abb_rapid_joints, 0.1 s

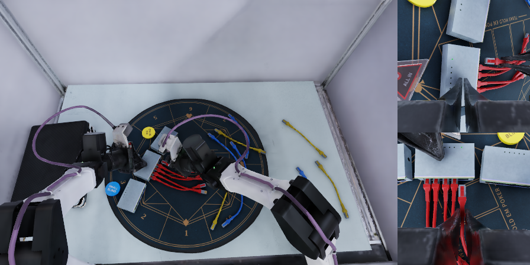R joints 46 125 81 5 -17 -13, 358 121 45, 32 74 -59, 92 -39 0, 6. L joints 3 100 49 -3 36 -2, 366 225 45, 51 -57 -65, -27 -82 51, 0. Camera 63 48 837, 47 -2 -88, 0 -100 2
T_ROB_R: MoveAbsJ [45.5,124.8,81.1,5.3,-17.0,-12.8], vmax, fine, tool0;
T_ROB_R: g_MoveTo 5.6;
T_ROB_L: MoveAbsJ [2.8,99.9,48.6,-2.7,35.9,-2.1], vmax, fine, tool0;
T_ROB_L: g_MoveTo 0.0;

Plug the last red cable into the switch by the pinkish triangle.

T_ROB_R: MoveAbsJ [45.6,127.7,82.4,6.7,-16.7,-12.4], vmax, fine, tool0;
T_ROB_R: g_MoveTo 0.0;
T_ROB_L: MoveAbsJ [2.8,101.4,47.9,-7.0,33.6,-1.3], vmax, fine, tool0;
